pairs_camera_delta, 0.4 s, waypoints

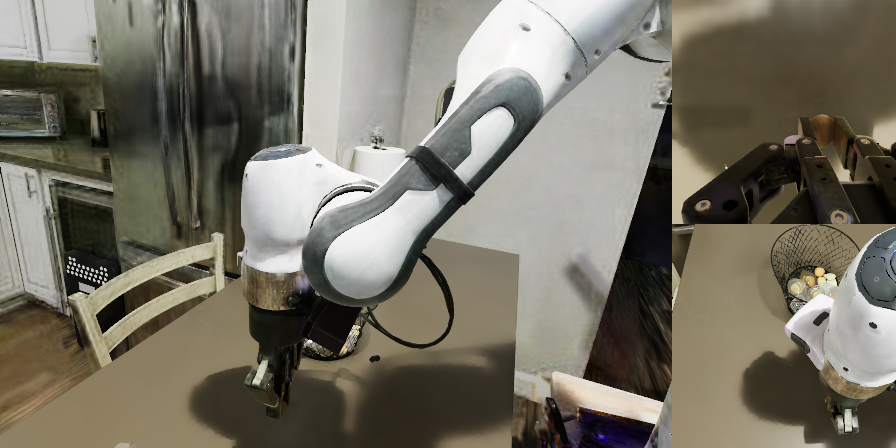R -79 243 582, -6 94 35, -31 32 -90, 20. Camera 481, 6 -94 -33

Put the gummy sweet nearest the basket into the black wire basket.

position x=+28 y=-112 z=+41 rotation rx=-1.3 ry=-0.4 rz=-0.2 grip=-20
